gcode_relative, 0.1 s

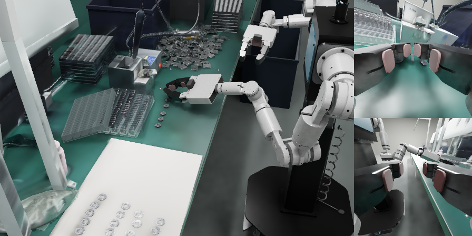R 319 -300 132, 17 97 -14, 98 -18 0, 69. L 696 -91 43, 89 -32 -32, -25 -93 25, 18. Base. Camera 309 1676 1165, 15 -80 -58, -98 -19 0

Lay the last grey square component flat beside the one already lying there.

T1 G91 G1 X0.0 Y0.0 Z0.0 A0.0 B0.0 C0.0 S69.2
T2 G91 G1 X0.8 Y1.0 Z-0.1 A-1.0 B0.2 C0.0 S18.0
